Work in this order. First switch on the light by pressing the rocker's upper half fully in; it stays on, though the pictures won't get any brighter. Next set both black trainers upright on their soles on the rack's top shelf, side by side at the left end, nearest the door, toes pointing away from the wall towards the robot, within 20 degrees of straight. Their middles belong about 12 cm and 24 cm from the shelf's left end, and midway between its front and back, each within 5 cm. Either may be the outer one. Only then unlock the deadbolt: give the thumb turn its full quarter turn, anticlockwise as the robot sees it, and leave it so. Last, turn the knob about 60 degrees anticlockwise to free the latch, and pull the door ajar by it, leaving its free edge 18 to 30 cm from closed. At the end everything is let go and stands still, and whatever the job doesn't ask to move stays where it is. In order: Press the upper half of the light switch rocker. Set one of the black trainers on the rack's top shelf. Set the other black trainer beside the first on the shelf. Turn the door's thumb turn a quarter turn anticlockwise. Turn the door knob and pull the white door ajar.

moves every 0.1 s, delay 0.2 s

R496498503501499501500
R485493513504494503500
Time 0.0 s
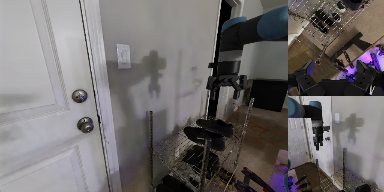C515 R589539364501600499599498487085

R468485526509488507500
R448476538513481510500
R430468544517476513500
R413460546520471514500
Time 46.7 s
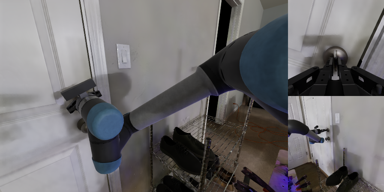C515 R432529364438499578573465558007

hold
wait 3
R500499498505500494493
R501500497509499488493
R501500497522499473493
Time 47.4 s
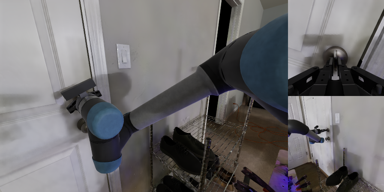C515 R432529364437500578573464559007

R500499498531499462493
R500499499540500453493
R500499499540500452493
R500499499541500451493
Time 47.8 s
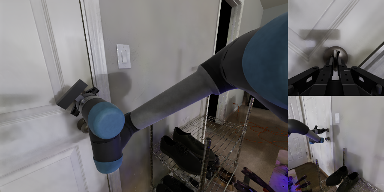C515 R432529363437500577547421539007

R500499499541500451493
R500498499535500459493
R500498499528500467493
R500498499518500479493
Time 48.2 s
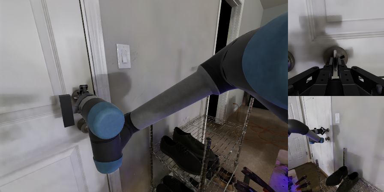C515 R432529363437500577490401492007

R501498499513500485493
R501498499507500492493
R501498499505500494492
R500498499503500497515
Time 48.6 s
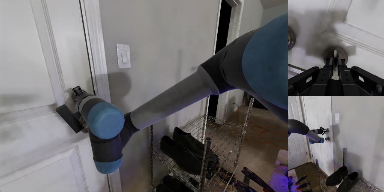C515 R432529363437500577469408475008

R500498499502500499515
R500498499500500500515
R500498499500500500507
hold
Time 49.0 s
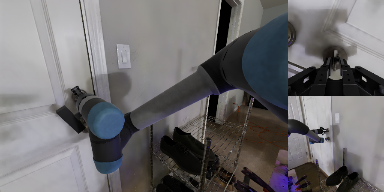C515 R432529363437500577467410473020

hold
hold
hold
hold
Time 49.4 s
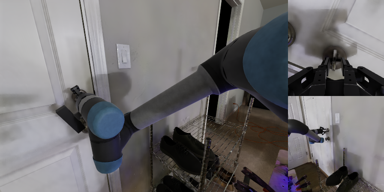C515 R432528363437500577466410473024

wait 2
R504500496500500500540
R506500493500500500540
R507500492500500500540
R507496492495500507540
R509492491490500513535
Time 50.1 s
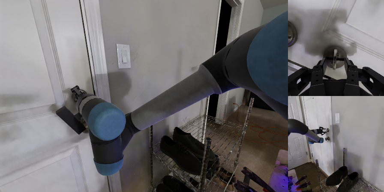C515 R433529361437500577466410473050

R510489489486500517522
R510489489486500517510
R509490489486500517500
R509490489485500517500
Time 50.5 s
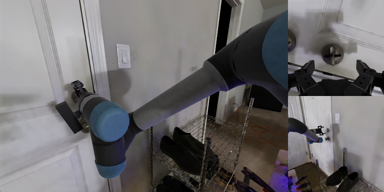C515 R436526358437500577480403484085

R506493493491500511500
R504496497496500505500
hold
hold
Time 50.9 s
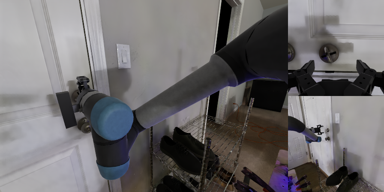C515 R438523355437500577498400498085

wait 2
R500503500499500501500
R499510500496500504500
R499521500492500509500
R498534499488500514500
R498544499485500518500
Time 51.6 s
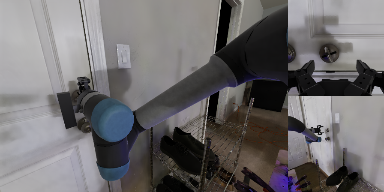C515 R438526355437500577503400502085

R499551498483500520500
R501555498481500521500
R502556497481500522500
R503555496481500522500
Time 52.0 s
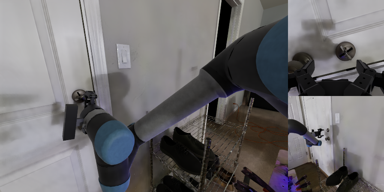C515 R438541354437499577527406521085

R504551496483500520500
R505544496485500517500
R504534497489500513500
R503524498493500508500
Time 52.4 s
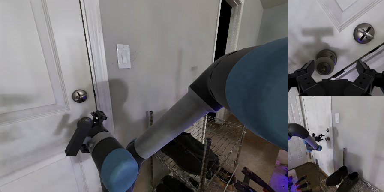C515 R440558353437499577550423540085

R502513499497500503500
R501507500
R500504500
R500504500
